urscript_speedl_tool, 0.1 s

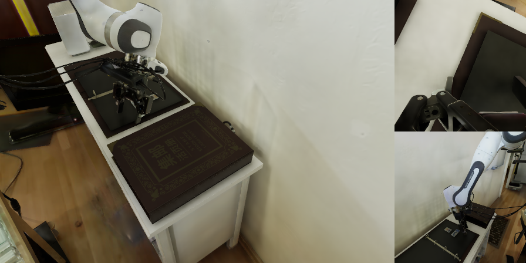R -248 550 653, -31 90 -30, -84 -12 52, 76. Camera 570, -2 69 72, 100 3 0

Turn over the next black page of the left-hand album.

speedl(in_tool([0.000, 0.003, -0.004, 0.00, 0.00, 0.00]), a=5)
rq_move(37)
